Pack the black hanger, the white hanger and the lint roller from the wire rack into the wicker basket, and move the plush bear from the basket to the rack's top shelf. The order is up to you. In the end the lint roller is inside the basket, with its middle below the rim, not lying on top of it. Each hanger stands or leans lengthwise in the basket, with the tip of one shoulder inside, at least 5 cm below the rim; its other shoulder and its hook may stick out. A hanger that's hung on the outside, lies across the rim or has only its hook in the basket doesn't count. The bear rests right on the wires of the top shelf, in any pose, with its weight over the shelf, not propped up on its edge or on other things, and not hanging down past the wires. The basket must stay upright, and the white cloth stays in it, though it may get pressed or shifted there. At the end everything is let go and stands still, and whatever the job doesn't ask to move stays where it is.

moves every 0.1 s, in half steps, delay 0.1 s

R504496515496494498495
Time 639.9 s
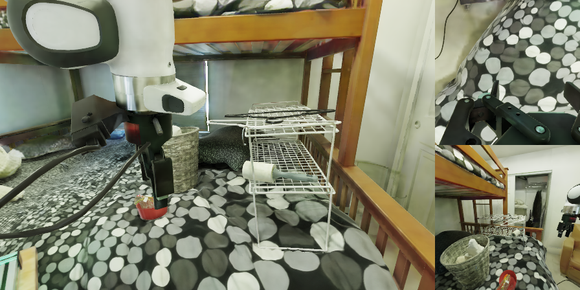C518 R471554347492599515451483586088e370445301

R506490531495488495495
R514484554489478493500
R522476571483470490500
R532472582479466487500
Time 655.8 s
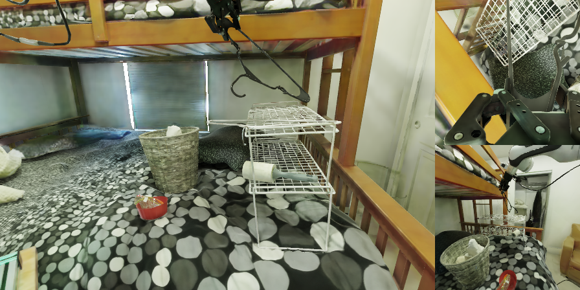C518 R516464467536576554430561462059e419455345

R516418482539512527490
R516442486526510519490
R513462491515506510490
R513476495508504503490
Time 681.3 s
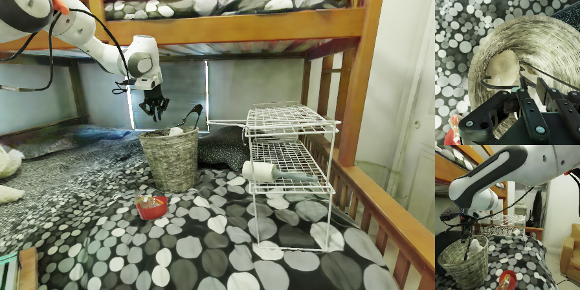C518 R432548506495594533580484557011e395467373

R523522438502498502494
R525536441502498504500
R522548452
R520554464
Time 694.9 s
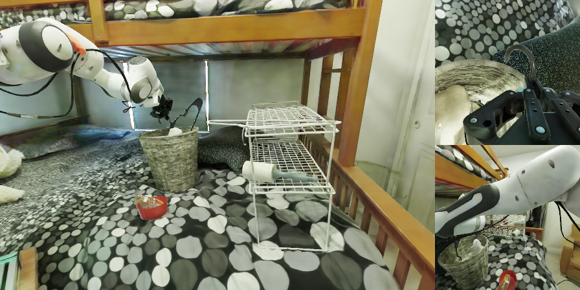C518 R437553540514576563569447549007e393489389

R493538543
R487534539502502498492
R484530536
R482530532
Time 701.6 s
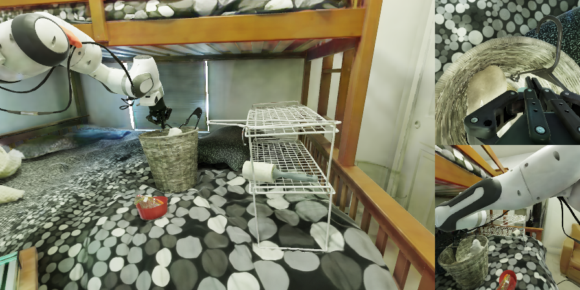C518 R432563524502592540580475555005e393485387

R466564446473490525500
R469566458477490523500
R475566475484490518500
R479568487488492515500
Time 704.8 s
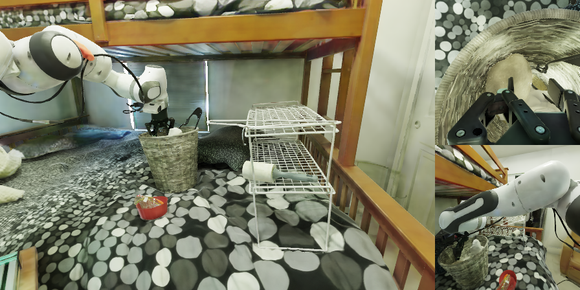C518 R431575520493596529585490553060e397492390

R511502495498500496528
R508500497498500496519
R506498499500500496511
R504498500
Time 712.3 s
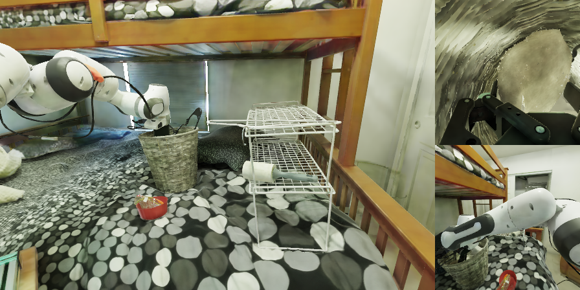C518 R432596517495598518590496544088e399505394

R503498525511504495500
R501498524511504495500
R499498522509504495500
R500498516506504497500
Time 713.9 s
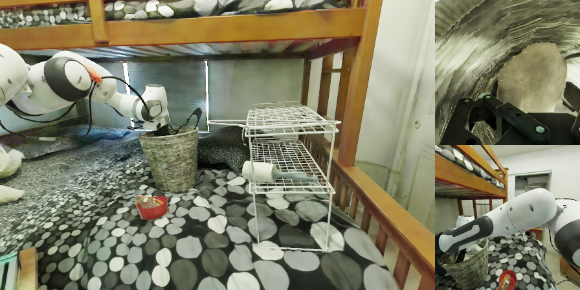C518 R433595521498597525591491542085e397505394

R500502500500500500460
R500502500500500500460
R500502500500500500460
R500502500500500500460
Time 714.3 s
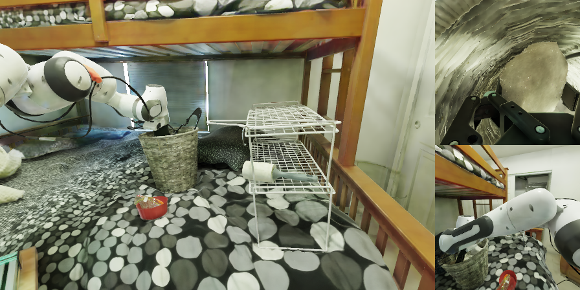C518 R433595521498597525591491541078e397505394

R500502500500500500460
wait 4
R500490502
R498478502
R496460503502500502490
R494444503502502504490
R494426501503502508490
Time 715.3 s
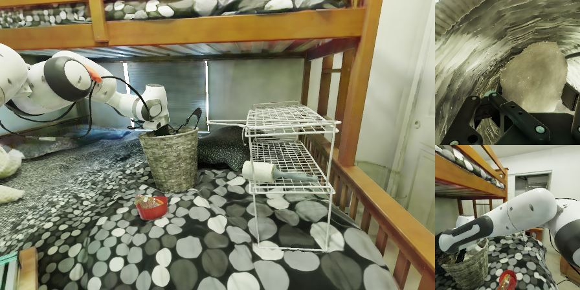C518 R433594522498597525591491541077e397504394

R492412497503504512490
R491400489504504519490
R492394481503506523490
R493386471505506527490
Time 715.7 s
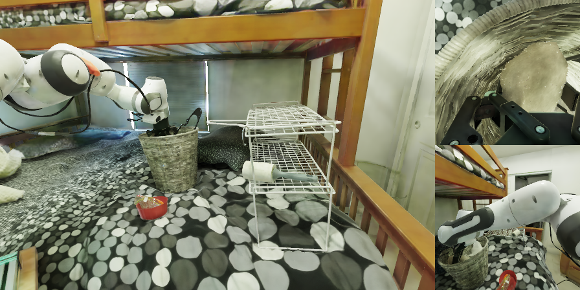C518 R433583524495595530592493538077e398499393

R492382465508506531490
R487374458510504533490
R481370453512502534490
R472368450513496526490
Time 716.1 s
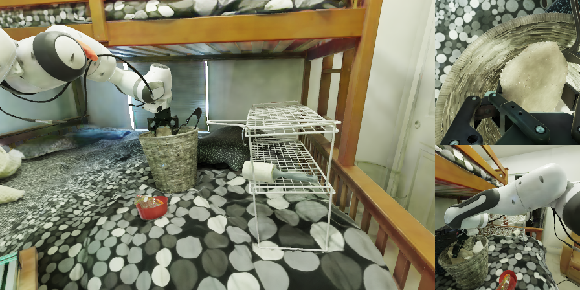C518 R434568522486592537595502531077e399489388

R462368449512492518490
R449376452512484503490
R441384457511480491490
R442404463508478483490
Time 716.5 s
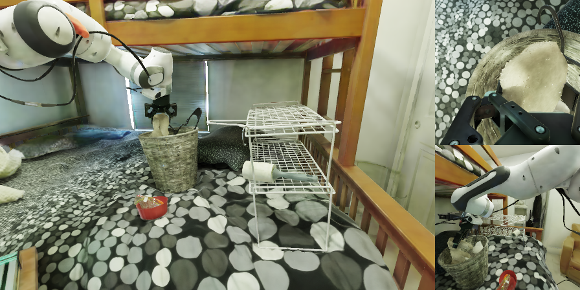C518 R430551519481589542594504534077e398477381

R448422466505480476490
R467450470502484480490
R487470474502490486490
R503484478499492492490
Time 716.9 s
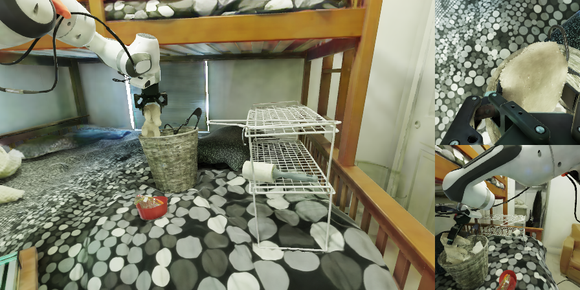C518 R422543516485589543592496540077e394470376

R512488481499494494490
R512488487501494494490
R507484489501494494490
R503484490500496496490
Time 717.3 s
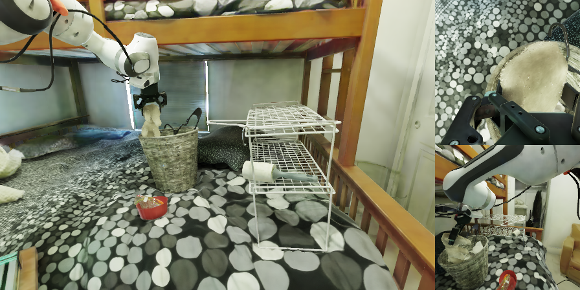C518 R424543515486589543591494541077e394468375

R501486494
R498492496
hold
R496504500
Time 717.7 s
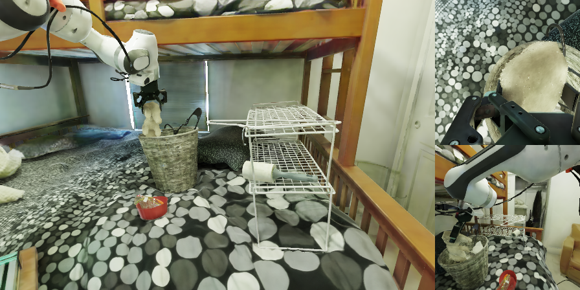C518 R424540514487589543590493542077e394467374

R496506500
R498504502
hold
hold
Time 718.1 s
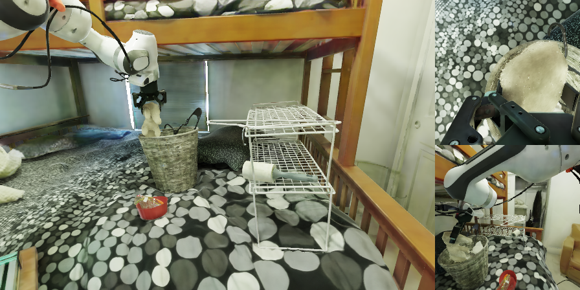C518 R424541514487589543590493542077e394467374

hold
R504482497501496494490
R507466491499494490490
R510454485498488480490
R510448481497482471490
R513452477496476463490
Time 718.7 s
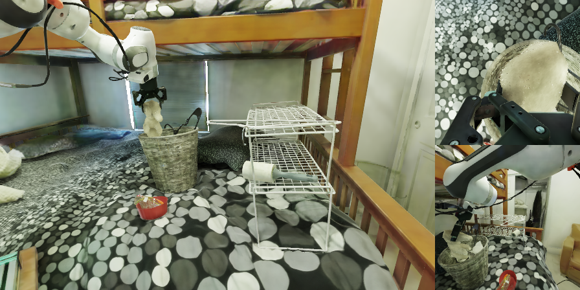C518 R426536513493590542587485546077e393465372

R515458474495474459490
R522466468493472457490
R528470467491472455490
R538470466491472455490
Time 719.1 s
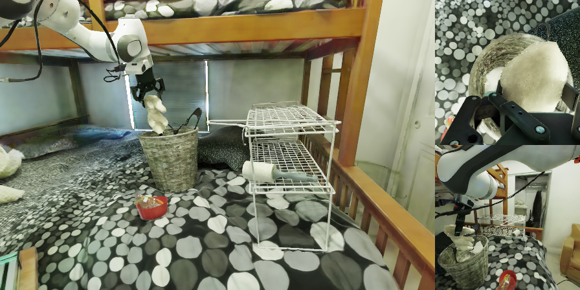C518 R428530510508592539575469558077e390462370

R546470465489472454490
R559468463489472454490
R569466460487472456490
R577464459487474458490
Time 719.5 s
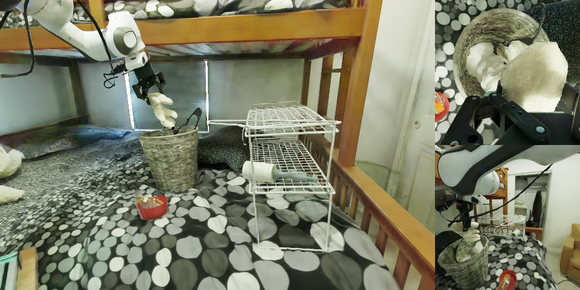C518 R436526505525590535557457570077e389460367

R582464457484476462490
R569470464488482468490
R569472464485484472490
R571472464485484472490
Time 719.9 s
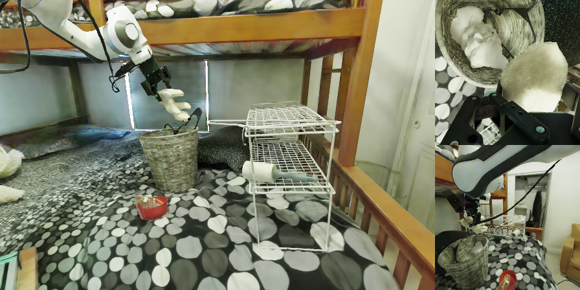C518 R449521500538587532542453578077e389458365

R577470461483484472490
R583470460481484474490
R585470460481486474490
R586472458479486475490
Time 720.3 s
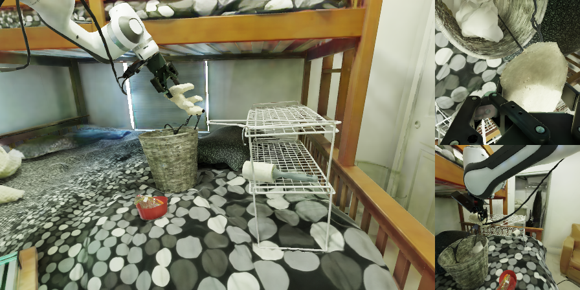C518 R461517495548583528530454584077e390457364

R564480467484490482490
R564480469484490482490
R570478470482490480490
R582474468481488478490
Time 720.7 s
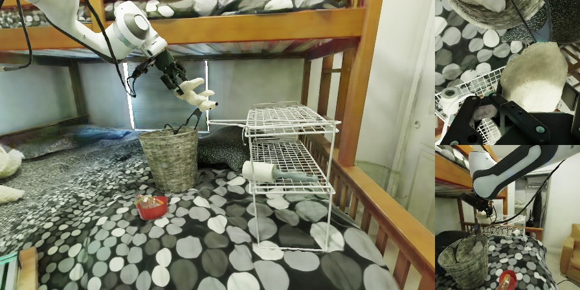C518 R472514490555580525521458588077e392457363

R565478476484490482490
R571478478484490482490
R577476483484488478490
R589474482483486476490
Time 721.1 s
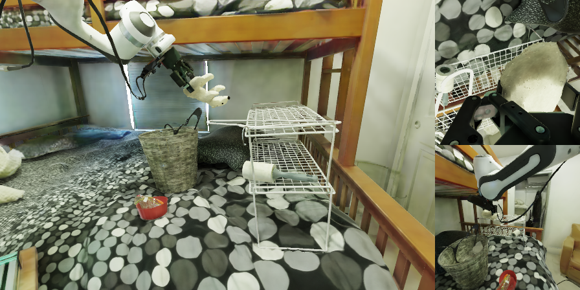C518 R482512485561576521513464592077e394457363

R571478492486488480490
R577482495486488480490
R585484500486486478490
R597484499483484474490
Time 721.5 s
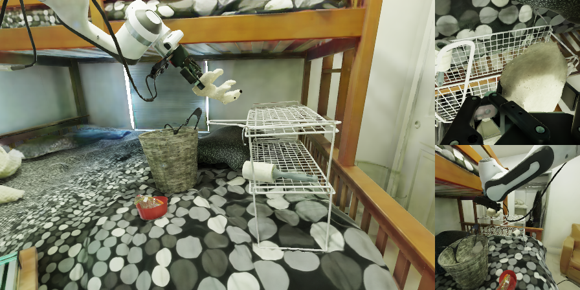C518 R492510481566573518506471595077e396457363

R582486506486488478490
R586488506486488478490
R590488509484486478490
R600488506483486476490
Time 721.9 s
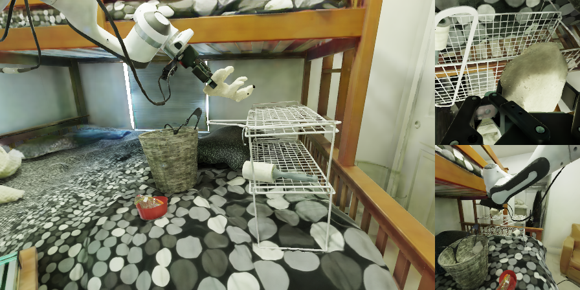C518 R504509478571568516499478597077e398459364

R583490510486488480490
R586492508484488480490
R590496509482488480490
R594496507480486480490
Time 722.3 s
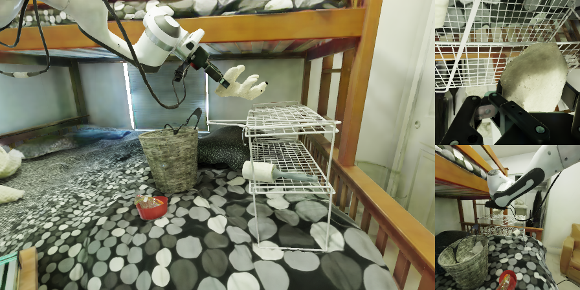C518 R515509475575564514494486599077e402461366

R604502502480486482490
R609506501480486482490
R598506504482488484490
R596514505482488484490
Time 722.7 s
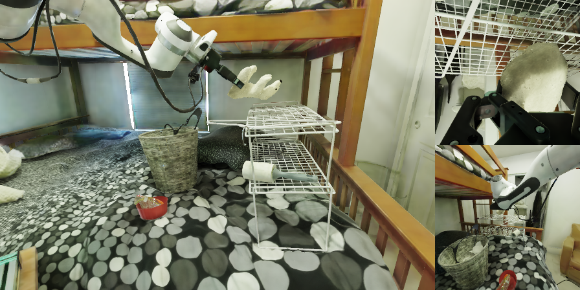C518 R528511471578561512488496599077e406465369

R594520507480488485490
R579518513484490486490
R573526515485490488490
R564528518487490490490
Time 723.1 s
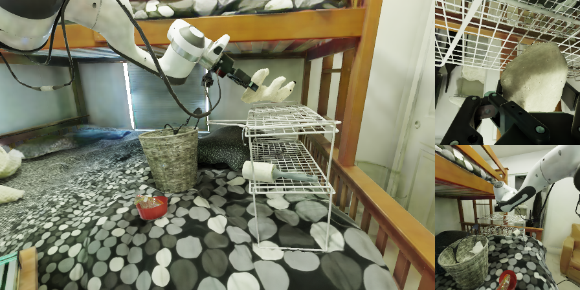C518 R539515468581558509486505599077e411470372

R558528517489490491490
R548522520493492493490
R538522521495492493490
R529520524497492496490
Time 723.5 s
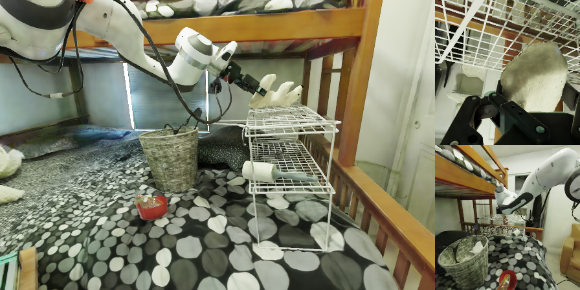C518 R545520466582557507484511598077e414473374

R523520523497492496490
R521518523498494496490
R519516522498494496490
R520516520498494496490
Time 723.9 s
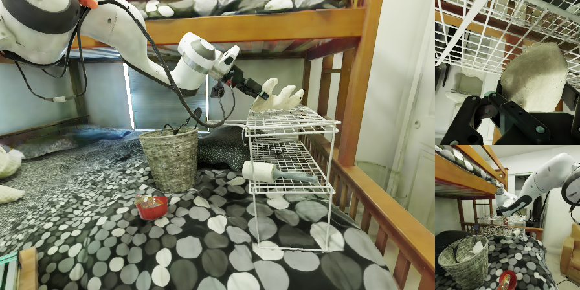C518 R546523467582557507483512598077e415475374

R522516521498494496490
R522512521498494496490
R520508520500494496490
R517502522501494494490
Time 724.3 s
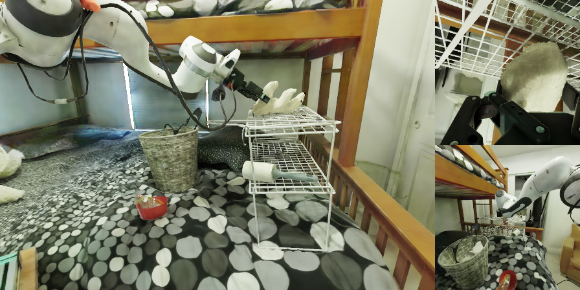C518 R547525466582557507483513598077e416476375

R514500522500494496490
R514500520500496496490
R514500520500496496490
R512500518
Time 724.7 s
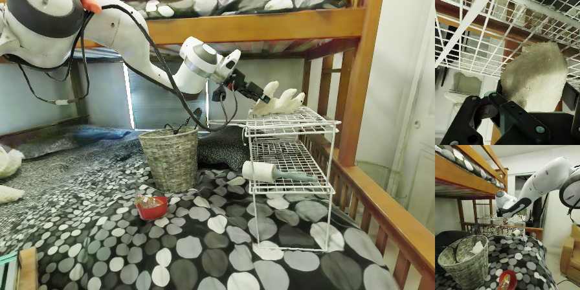C518 R548525467582556508482513598077e416477375

R510500513
R507498509
R502498504
hold
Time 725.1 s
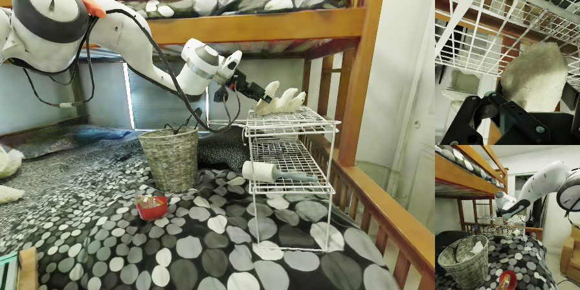C518 R549525469583555509481513597077e418479376

hold
hold
hold
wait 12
R498500498500500500514
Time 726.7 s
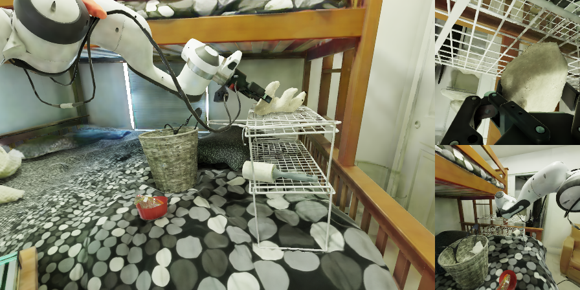C518 R549525469583555509481513597077e418479376

R498500498500500500511
R498500498500500500511
R498500498500500500505
hold
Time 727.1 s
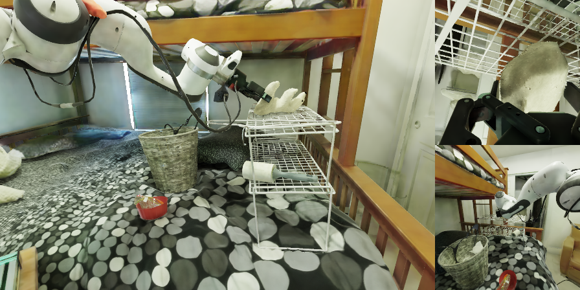C518 R549525469583555509481513597088e418479376

hold
hold
hold
hold
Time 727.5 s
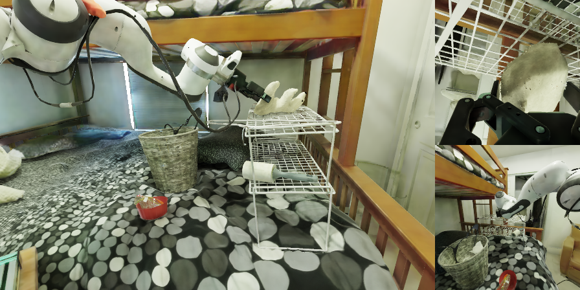C518 R549525469583555509481513597088e417478376

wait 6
R486494498498500500500
R472486497496498502500
R456478495490494503500
R445474491483490504500
R441476485473484507500
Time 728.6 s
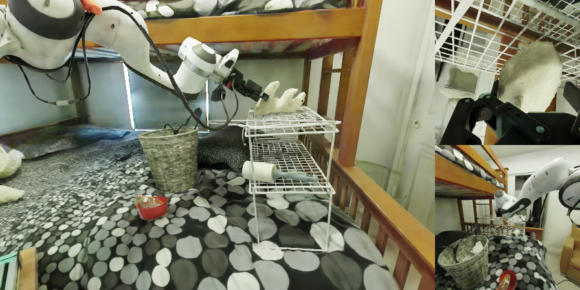C518 R545523470583555510478516596088e415476375

R442480479465482508500
R445488475457480509500
R445496475452478510500
R448502478450476512500
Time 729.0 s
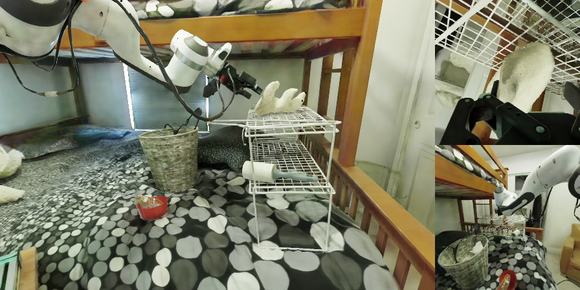C518 R538520469581558509467532589088e411470372

R452504480450474512500
R456504481450474512500
R460504481448474512500
R464504482448474510460
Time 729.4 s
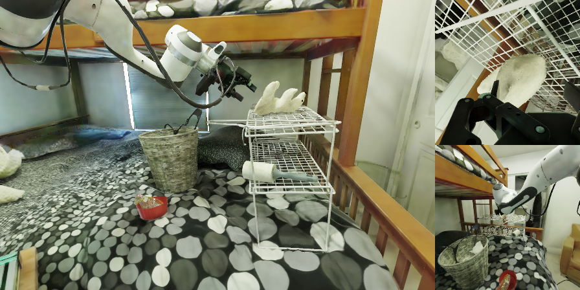C518 R531520467578563506454550573088e410467370

R466506482448472510460
R470508482450472510460
R472508481450474510460
R472508481450474510468
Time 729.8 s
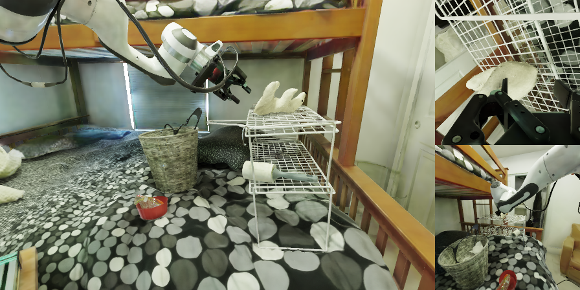C518 R526521466575566501443564551057e409466369

R472506481450474510477
R472506483450474510486
R472506483448474510495
R474506483448474510500
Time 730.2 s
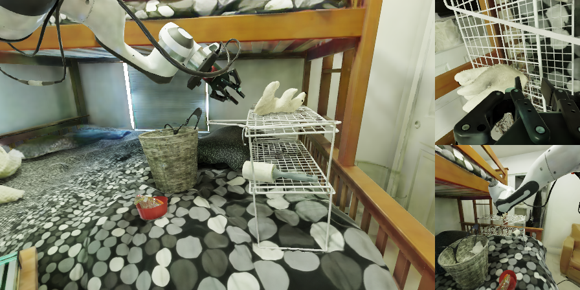C518 R522523464573568496435571525033e408465368

R474506485451474508500
R473504487451474508500
R473504487451474508500
R471504487451474508500
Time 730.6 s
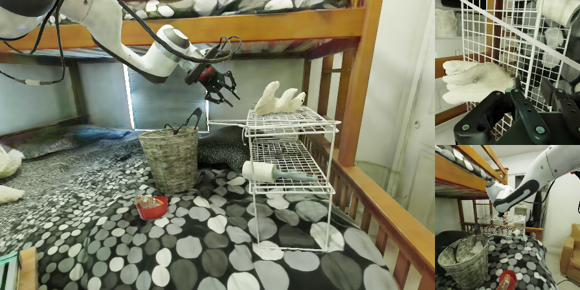C518 R517525463572569490431572497033e407465368

R469502486451476508500
R469502488451476508500
R467502490451476508500
R469504492451474508500
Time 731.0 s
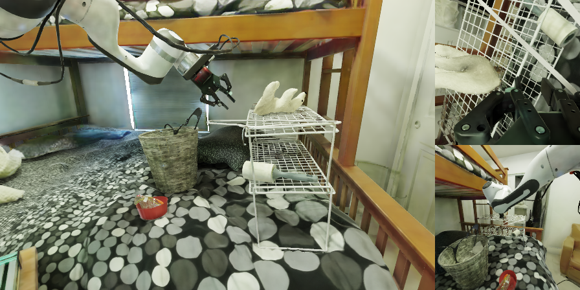C518 R513527461572568484431566470033e406465369

R469504492451474508500
R470506494450476510500
R470510494450476510500
R474512499450476510500
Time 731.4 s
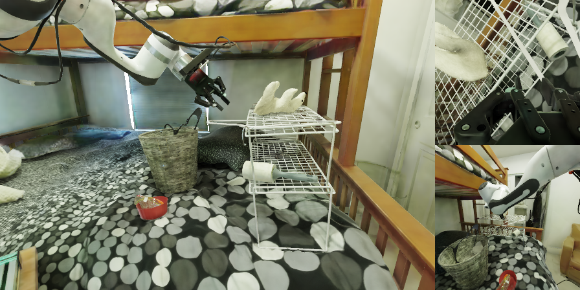C518 R507528461572566478435553446033e404465370

R475512503450476510500
R479514508448478510500
R482514512450478510500
R492508513463486508500
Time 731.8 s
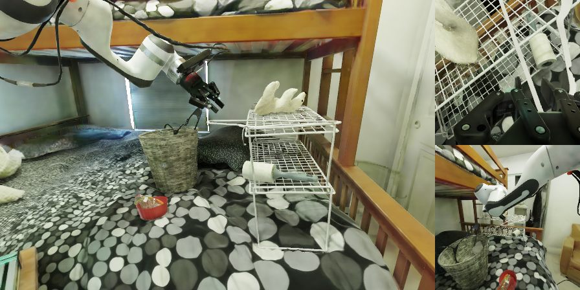C518 R503530460572564473442534426033e403466371

R496508516467488508500
R498506516469490508500
R498504518469490508500
R496506520469490508500
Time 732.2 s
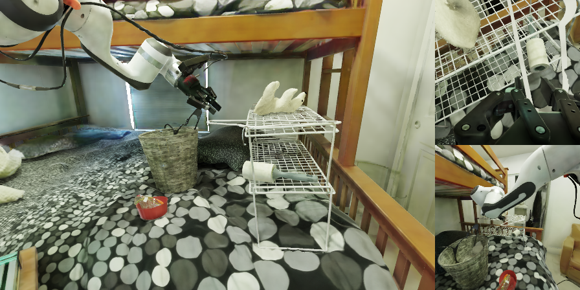C518 R501531461572562469448519417033e403469374

R495508522469490508500
R497508524469490508500
R500506520477494505500
R504504517486498502500
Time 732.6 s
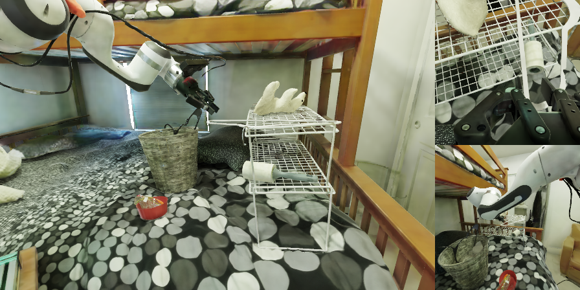C518 R499532463572561466454505411033e403472377

R505502511492502501500
R505500507496504502500
R505498505498506502500
R505498505498506502500
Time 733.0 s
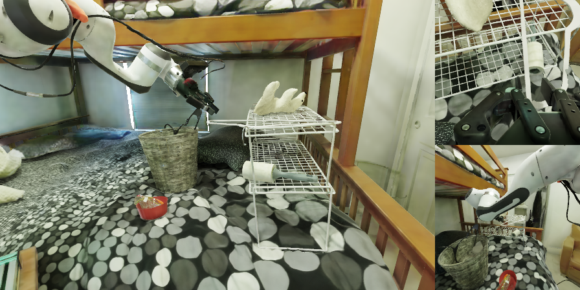C518 R499533463572560465455502411033e404474378

R505498509
R505496513
R505492513
R501490510
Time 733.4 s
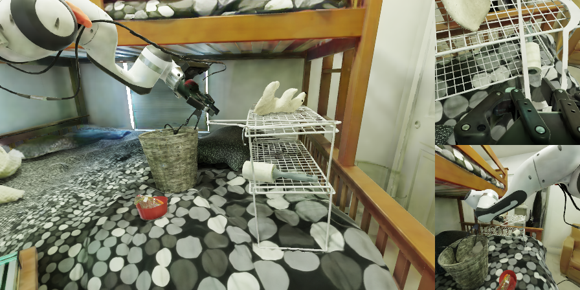C518 R500534464571559462453500412033e404476380

R499492506
R496496502
R496500500
R496502498
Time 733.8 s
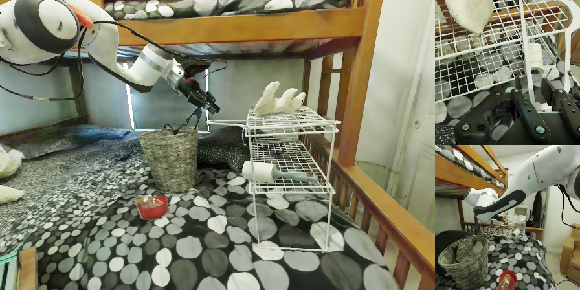C518 R500532465571560463453501412033e405477380

R497502496
R498502496
R498502496
R498502496
R498502496
R498502496
R498502496
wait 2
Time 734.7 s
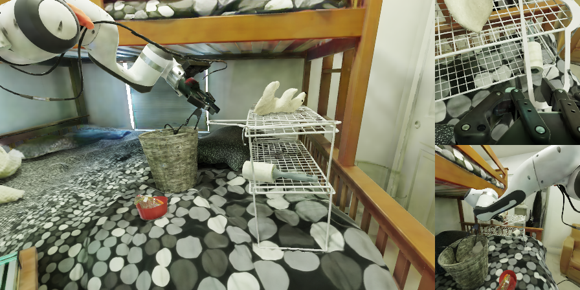C518 R500533464571560463453501412033e405477380

hold
R498496500
R498496500
R498496500
R498496500
hold
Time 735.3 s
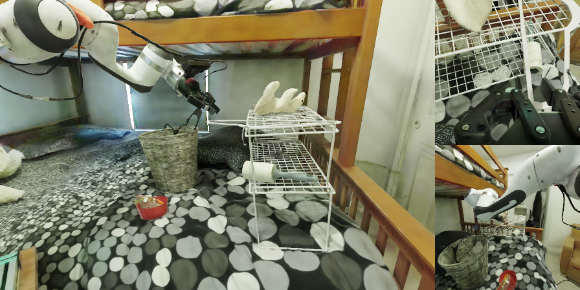C518 R500533464571560463453501412033e405477380

hold
hold
hold
hold
